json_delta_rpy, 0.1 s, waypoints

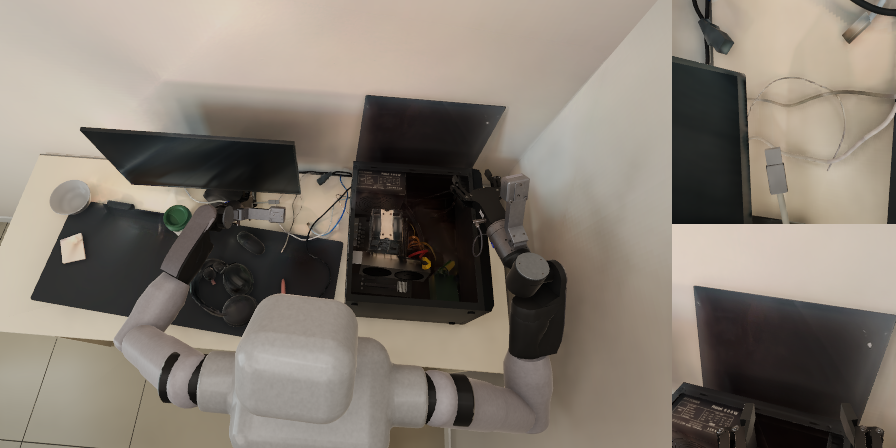R 467 -316 398, 93 27 -26, 28 -96 0, 70. L 526 259 52, 56 -13 -82, -82 -1 -57, 4. Camera 2 -31 1189, 38 2 -92, 7 -100 1

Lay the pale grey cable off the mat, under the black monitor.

{"left": {"position": {"x": 1.7, "y": -8.7, "z": -10.8}, "rotation": {"roll": -0.2, "pitch": 0.1, "yaw": 0.1}, "grip": 0.00}}
